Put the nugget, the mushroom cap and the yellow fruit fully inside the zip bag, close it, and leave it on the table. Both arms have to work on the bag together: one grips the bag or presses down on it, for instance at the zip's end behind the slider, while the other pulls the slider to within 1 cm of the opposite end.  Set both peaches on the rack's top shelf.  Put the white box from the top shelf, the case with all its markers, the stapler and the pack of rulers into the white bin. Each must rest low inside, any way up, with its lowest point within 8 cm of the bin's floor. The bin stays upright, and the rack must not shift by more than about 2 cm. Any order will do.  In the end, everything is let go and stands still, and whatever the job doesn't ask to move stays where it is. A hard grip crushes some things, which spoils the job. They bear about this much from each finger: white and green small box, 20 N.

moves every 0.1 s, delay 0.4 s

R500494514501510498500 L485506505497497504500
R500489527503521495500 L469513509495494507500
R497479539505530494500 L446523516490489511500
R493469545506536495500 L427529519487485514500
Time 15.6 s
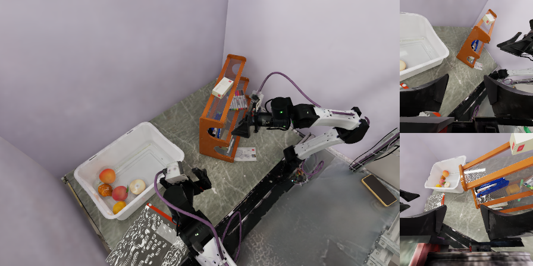C554 R537682390411533532544539581091 L493683338504522597588454506091

R493472547507537494500 L416530520486484516500
R496477547508538493500 L411527520486484518500
R500482548509538491500 L408520519488484520500
R503483549510538491500 L407515520489485522500
R505487550512539489500 L406513519489485522500
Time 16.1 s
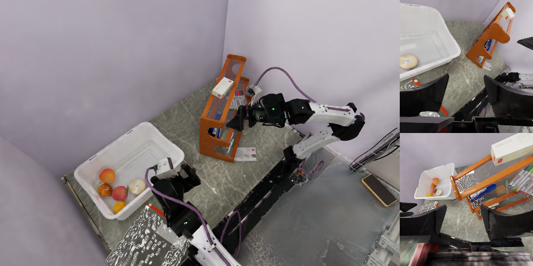C554 R532678400426538555566531568091 L477695343494538592588458523091

R508490552513539488500 L405513519489485522500
R509492554515539488500 L404515519488485521500
R510493553516537487500 L405517517487485521500
R509496551516533488500 L404516516487485521500
R507497548516530488500 L404515515487485521500
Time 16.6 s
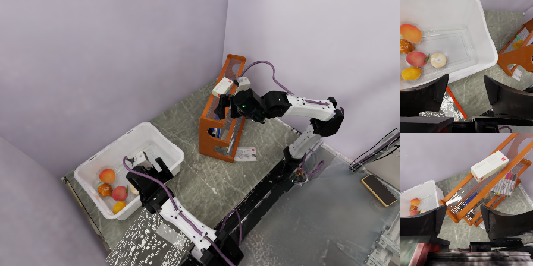C554 R525674413458540581590515540091 L447712351475557578586476545091

R507498539514523491500 L406514514488485520500
R506496531512518493500 L408513513489486519500
R511493520510512495500 L420510511491487518500
R513486513509508498500 L430507509493489516500
R515485509508506498500 L446500506496491514500
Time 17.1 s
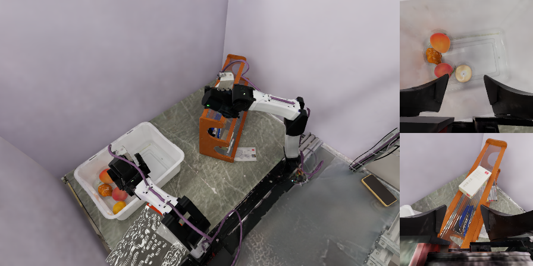C554 R519678430494533594600500507091 L417728358456568559580499560091

R514484508507505499500 L457493506498494512500
R514485507507504499500 L469487503500496510500
R512485507506504499500 L476483502502497509500
R511487507506503499500 L481482501502497508500
R509489505504503500500 L483482500502498507500
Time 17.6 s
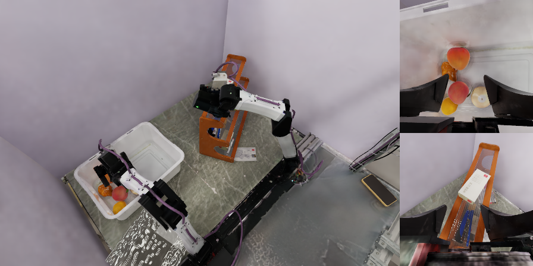C554 R519680433501530595600497500091 L397739363445569546573514567091

R506492503503502500500 L484483500502498506500
R504494500 L485484500503498506500
R501497499 L487486500502498505500
L491492500501499504500
L496495500
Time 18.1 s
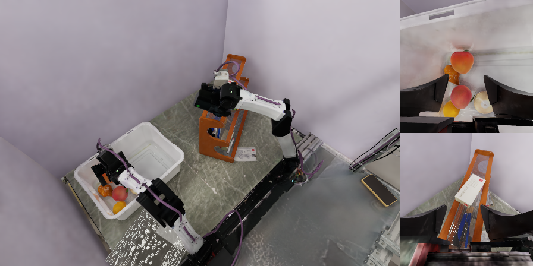C554 R522677435505525597600495496091 L395738363442568545572516567091

R498501499 L499498501
R498501499
R498501499
R498502499 L502502500
R498502499 L502502500
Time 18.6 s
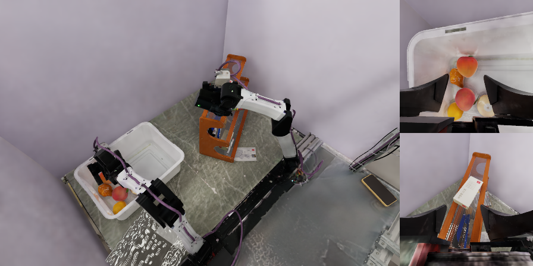C554 R523675435505524597600496495091 L391735363438564546570519569091

R498503499 L502502500
R498503499 L502502500
R499503499 L502502500
R499503499 L502501500
R499503499 L502502500
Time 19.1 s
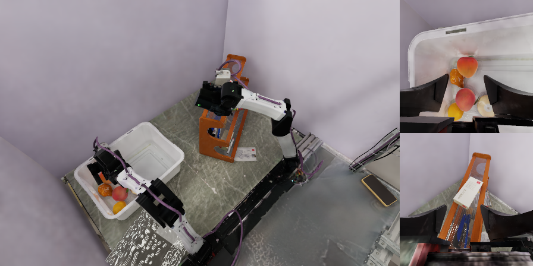C554 R523675435505524597600496495091 L391735363438564546570519569091

R499503499 L502501500
R499503499 L501502500
R499503499 L502502500
R499503500 L501502500
R499503500 L501501500
R499502500
L501501500
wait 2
R497506511500499502500 L494509505505501501500
R494511523501500504500 L486516510510501503500
R498514529501500504500 L482528509512501502500
R502503533502501506500 L480537506512501501500
R505494528502501507500 L482534504509500500500
R505490523502500505500 L485525504507500500500
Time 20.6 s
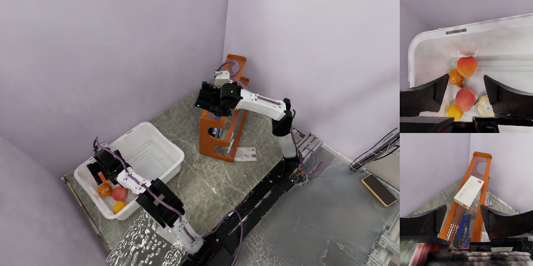C554 R522680436505524597600493496091 L390735364437562547570519569091

R504490516501500504494 L488514508506501501500
R504492510501500502494 L490510509505501501500
R503492505500500502488 L491505507505501501494
R504492502500500502488 L492501505504500501494
R505492502500500502488 L493496504504500501488
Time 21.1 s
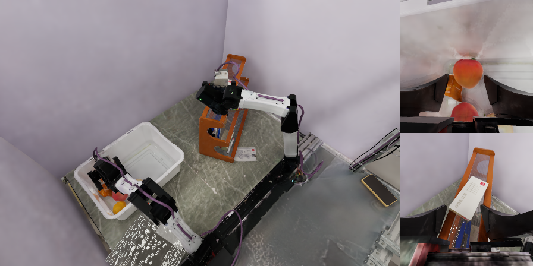C554 R523684447507524597600495494090 L385750364438561550570514570091

R505492502500500502488 L493492504504500501488
R506492502500500501488 L493492504504500501488
R507492502500501501488 L493492504504500501488
R507492501501501500488 L500482499503500500488
R507492501501501500494 L508472494501500499488
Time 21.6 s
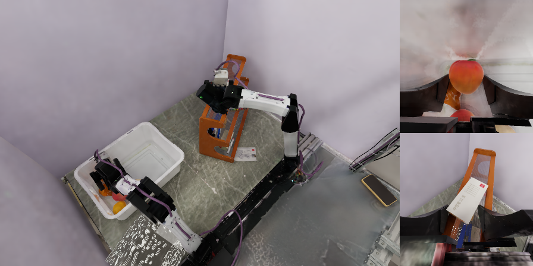C554 R522684447506524597600496494072 L385753365439561551571513570077

R506483501501498499494 L514460491501500499488
R503475501501494498494 L518446489500500500488
R500474500501494500504 L515440491502500502494
R496476500501494502500 L513446493502500502494
R493486500500496503500 L511469494500500500494
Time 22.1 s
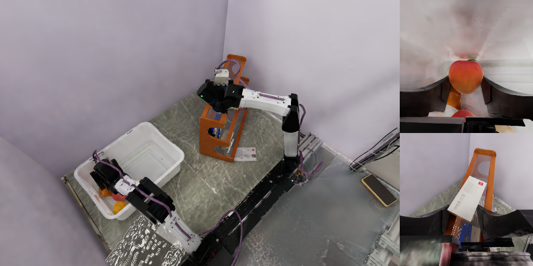C554 R524683448506524597600496495069 L385752364440561551571511570070

R490493501500497503500 L510488495498500498504
R489496501500498504500 L509494496
R490496501500498504500 L507492497
R490496501501499504500 L506490498
R490496501501499505500 L505489498
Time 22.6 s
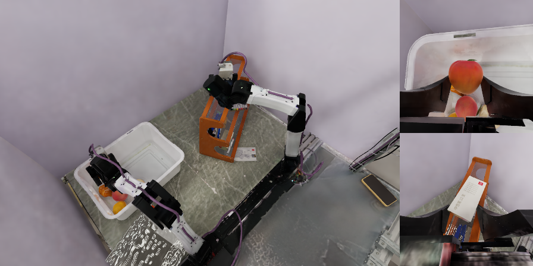C554 R526676448502524597600493499069 L387737363437557553570512570070

R491496501501499505500 L505489498
R492498500500499503500 L503488499
R494501500 L502489500
R496502500 L501494501
R497506500
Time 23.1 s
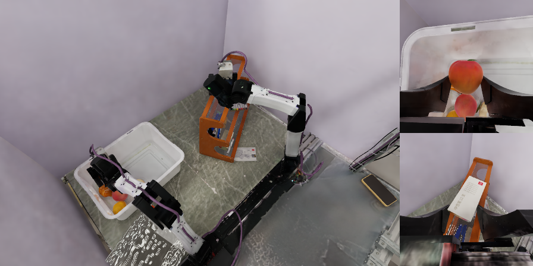C554 R525675448501524597600495500068 L388738362439560552570511570070

R497508500 L500504500
R498507500 L500505500
R499506500 L500505500
R500503499 L500505500
L500504500
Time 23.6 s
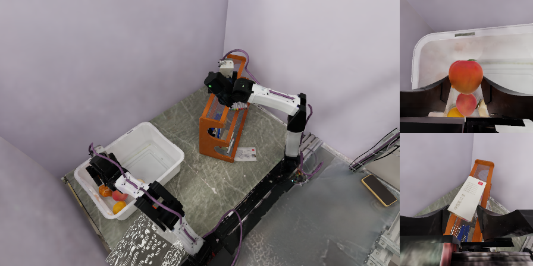C554 R524674448500524597600498501068 L388733362438558553570511570070

L500504500
L500504500
L500504500
L500504500
L500504500
L500504500
L500504500
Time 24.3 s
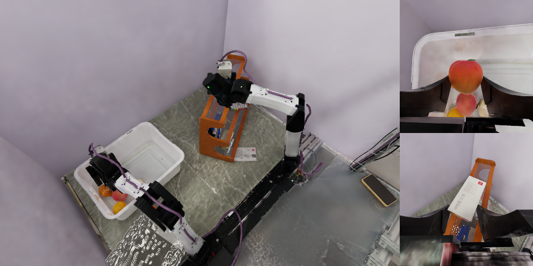C554 R524675448500524597600497501068 L388733362438558553570511570070

L500504500
L500504500
R483499493500494500500 L505494498501502498500
R466498486499487499500 L511484496502504496500
R444499477498478499500 L515464493505507496500
R425499469496471500500 L517441493508509497500
R416501464495467501500 L513418493512509500500
R414502463494466502500 L507403493515508504500
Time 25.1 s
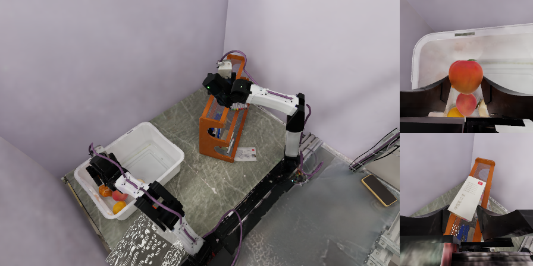C554 R523675447498525597600495503068 L389734362439559552570511570070

R415509463493465503500 L506410495514507505500
R415514462491465504500 L509428495511506503500
R419520459490467505500 L509449496508505501500
R422521456490468506500 L508461496506504500500
R429522449490471507500 L506471495505503500500
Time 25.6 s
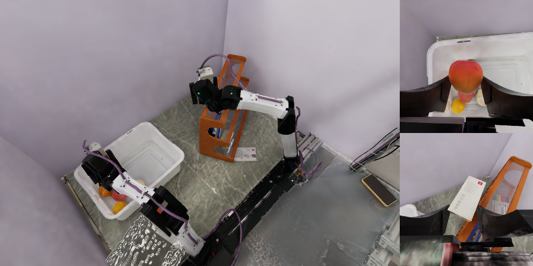C554 R496679436467532589593494537068 L391714360443554562575504565070

R435520444491473509500 L505474495504502501500
R441515435492476511500 L504477496504502501500
R446513429493478513500 L504477496504501502500
R452513423494481513500 L503476497505501502500
R456517421494482513500 L503477497505501503500
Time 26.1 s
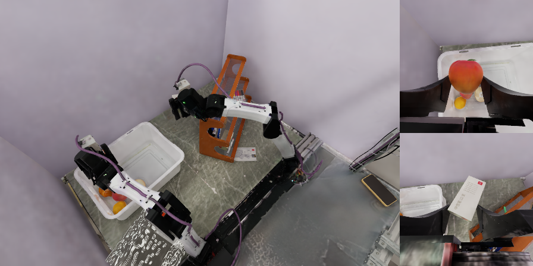C554 R471694422441543568576500565068 L392705360445551566578501563070

R461528426492483509500 L503478497504501503500
R463537431490483507500 L502482498503501503500
R463546444487483503500 L501489500
R463553453485483501500
R463556466483483499500 L499506500
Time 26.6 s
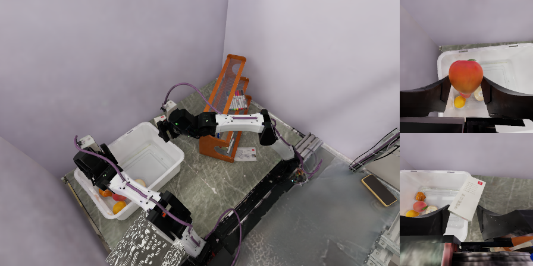C554 R457703394424543549558509581067 L393702359446550568578500563070

R462552473481483500500 L499507500
R465540483484487503500 L499507500
R468532494487491505500 L499507500
R474525502492496506500 L499507500
R475519504494498507500 L499507500
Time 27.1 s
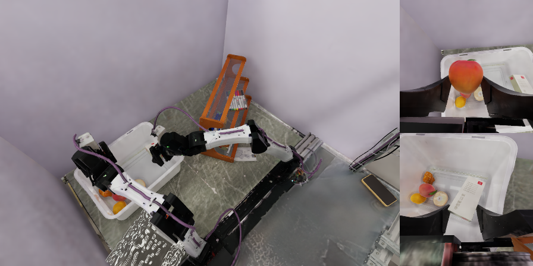C554 R447729378421555528543517589067 L394697359445547569579501562070

R478511502496499508500 L499507500
R480503500497499509500 L499507500
R484497500497499508504 L499507500
R487495501497499507500 L499507500
R489494501497499506515 L499507500
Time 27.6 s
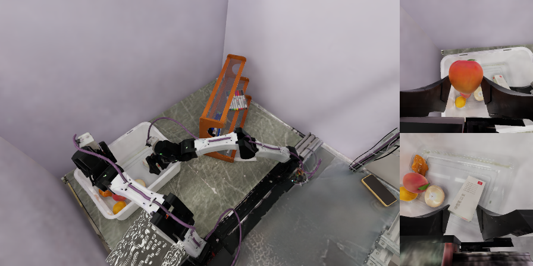C554 R441747377422560519539523589067 L394697359445547569579501562070

R489494501497499506515 L499506500
R490493501497499506513 L499506500
R489492501498499506500 L499504500
R490490502498499506500 L500502499
R493491502499500504500
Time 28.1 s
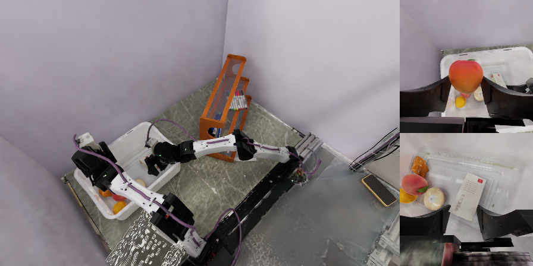C554 R439749377421559519539524589079 L393698359445547569579500562070

R496494501
R499497499
hold
R503504499
R503505499
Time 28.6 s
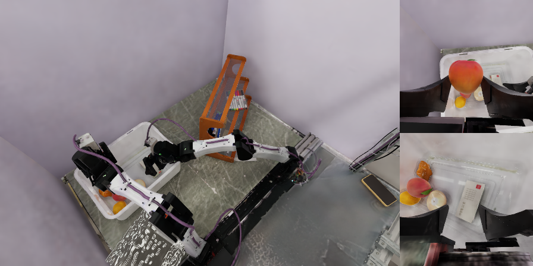C554 R437747377418555517537528589080 L393699359446548569579500562070

R503505499
R503505499
R503504499
R503505499
R503505499
R502504499
R502504499
R502503499
R501502499
hold
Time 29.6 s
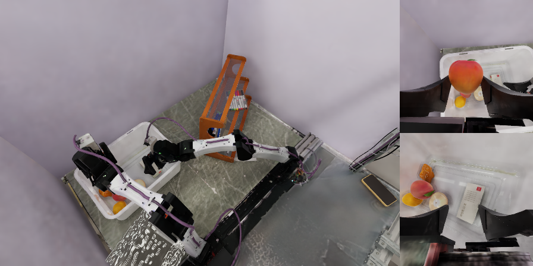C554 R436746377418554517537528588080 L393699359445548569578500562070

hold
hold
hold
R505487500 L500498500500500500490
R511473500500500499500
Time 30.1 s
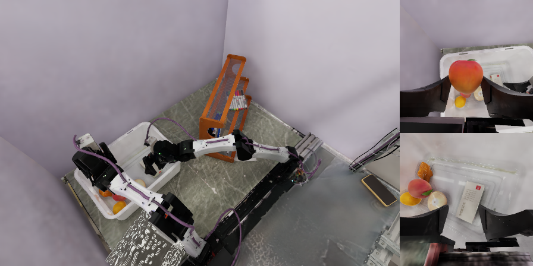C554 R437747377418555517537528588080 L393699359445548569578500562070

R513451497501500501500
R511421495502499506500
R508405486509495514500
R507396478515492520500
R509401466520487522496
R506405457522484523500
R506415453524479522494 L500498500
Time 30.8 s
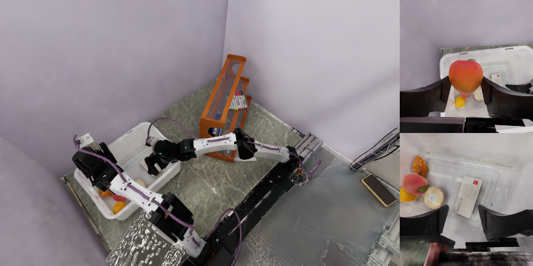C554 R441743377421559517538525589080 L393699359445548569578500562070

R508424454525476520500 L499498501
R507435458525471516495 L499497501
R504441459524467514500 L499497501
R499447459522464513495 L499497501
R499454459522462512500 L499497501
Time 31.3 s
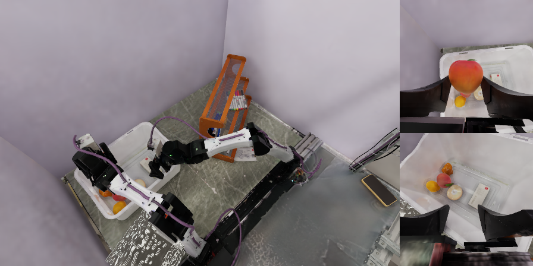C554 R447723361411544510515508599074 L394700359446549569578500562070

R498458458521461512495
R497459457520459513500
R497465457520459514500
R499478459521460514500
R502495462523461514495
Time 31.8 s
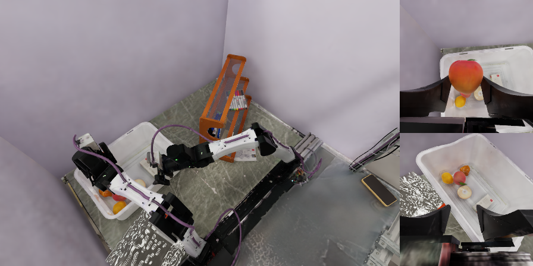C554 R448717350409540487478483596069 L393699359445548569578500562070

R504504465524462514495
R508504468524464518494 L513498509500502499490
R512502470525466522500 L526494518500505498490
R519506473525469525500 L547486533501509497490
R524499474525470530500 L565476545502512497490
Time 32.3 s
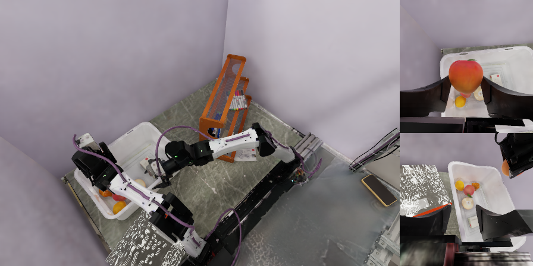C554 R447711339416535458446458573063 L393699359445548569578500562070

R529484474523471535500 L579465551504515499490
R533477473522470537500 L582456550506515500490
R535488471521469536500 L581455545507514501490
R533496471520469536500 L579459543508513501490
R527499473517467536500 L579467542507512501490
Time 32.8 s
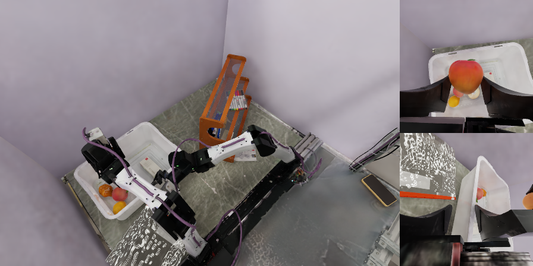C554 R454727334427538443436432535060 L407698371455551573584498553070

R522499474515466535500 L580470542507512501490
R514496474511466534500 L579469541508512501490
R510505476508467530500 L578466540510511502490
R509521479506469524500 L577464539511511502490
R509532484505472519500 L577462540512511502490
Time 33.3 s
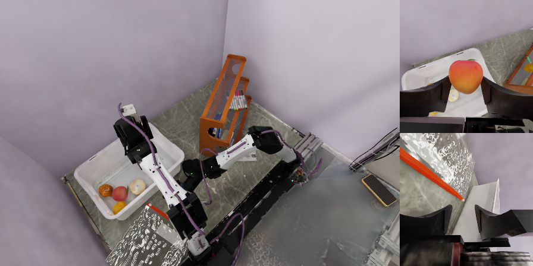C554 R467740328440537429451413496060 L438685390471544585594497534070

R503522491503478516500 L577462542512511502490
R496506494501483515500 L576466545512511502490
R493488495499488513500 L576480548510511502490
R496488496499492508500 L577492550507511501490
R498489497498494505500 L578500550506511501490
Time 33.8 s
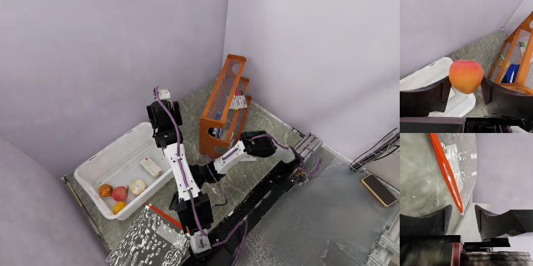C554 R472752321458533416475406475060 L470675405486536592599497516070

R498489498498495504500 L579499549507512501490
R498490499498496503500 L574501544507511500490
R497490499498496503500 L570502539507510500490
R497492500498497502500 L555506534506508500490
R498495501 L545509531506506500490
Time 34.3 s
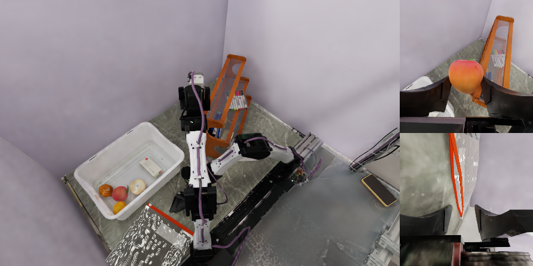C554 R471752320461531413485405473060 L501670423503528596600499497070

L528515527505503499490
R502503500 L517519526505501499490
R502504499 L509520520503500499490
R501503499 L507520515
R501502499 L506516509
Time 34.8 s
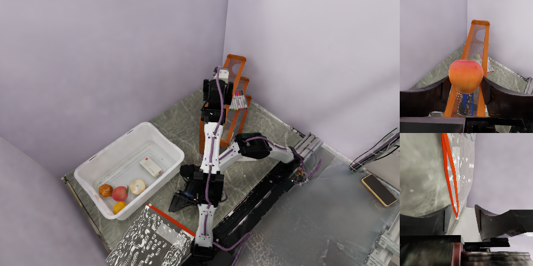C554 R470749320463527411489404475060 L523674435515524596599500485070

R501502499 L505513506
L505510505500500500521
L505507504501500500521
L506508504500500500518
L505508504
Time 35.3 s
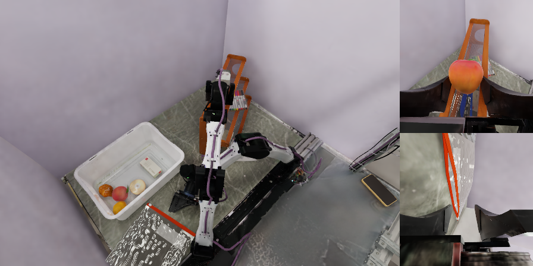C554 R470749320463528411489404475060 L524679439515522596599500485070

L504509504
L503510503
L504510502
L504508501
L503504500
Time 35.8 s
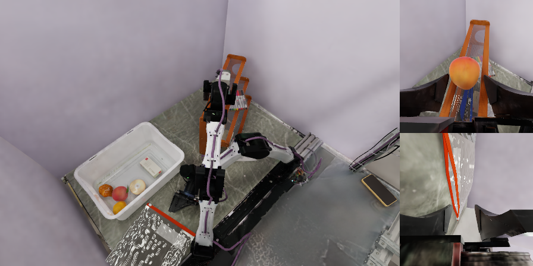C554 R470749320463528411489404475060 L523678440514521597599500486090

hold
hold
L499498499
L499498499
L499498499
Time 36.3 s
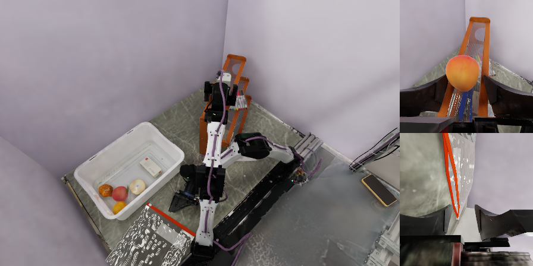C554 R470749320463528411489404475060 L525681441514522596599500485090

L499498499
L499498499
L499498499
L499498499
L499498499
L499498499
L500498499
hold
L500498499
hold
hold
L501498499
L501498499
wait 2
R497500498500501501500 L498492486
R494502496 L496486473
R492502495500502501500 L492482457499501499500
R489503493 L489475446498502499500
R488501490 L478475444494503498500
R487496488499501503500 L465478445489502496500
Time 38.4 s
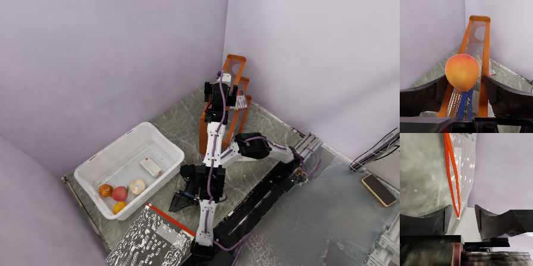C554 R470750320463528412488404475060 L524683439514524596599500485090

R490494489499501503500 L448486443483501496500
R492493492499501503500 L439498439478501495500
R493494494500500503500 L438506436476501497500
R493493495500500504500 L440506434477502498500
R493493495500500504500 L442512435478502500500
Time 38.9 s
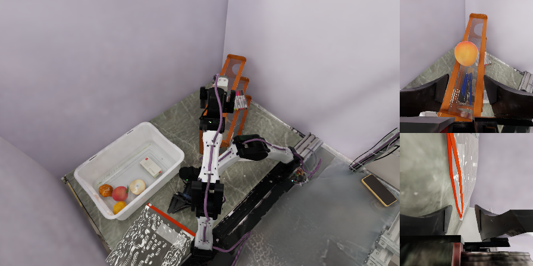C554 R468753319461529413485404475060 L515673419515529595599497485090

R494494495500500503500 L442517437478503502500
R495494496500500503500 L441527441478503503500
R497495497 L441533444478504505500
R498497499 L441541448477505505500
L441546451477505505500
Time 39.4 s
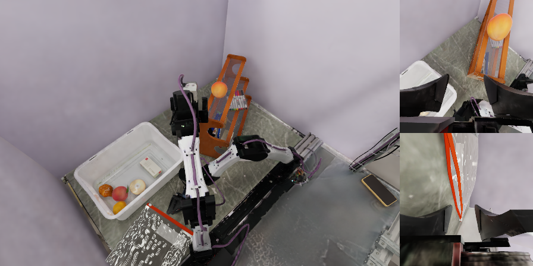C554 R467752318460529413486404475060 L487676399510552585599491494090

R497500498 L441552455476505504500
R496500495 L441558456475505503500
R495500492 L442558455476505502500
R495500490 L441556454477505502500
R495499489 L440554452477504503500
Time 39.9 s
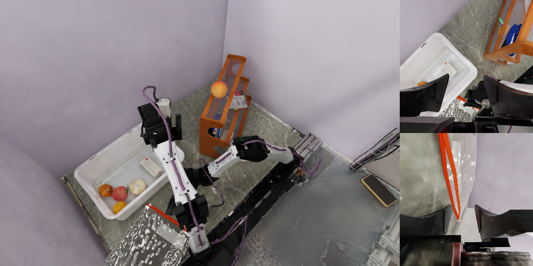C554 R466751317460528413487404475060 L460687380502572570600497500090

R495498490 L439554452477503504500
R497501494 L438554452476503504500
R499503498500500497500 L438554452477503504500
R501505501500500497500 L439551452478503503500
R502506501500500496500 L442550451478502502500
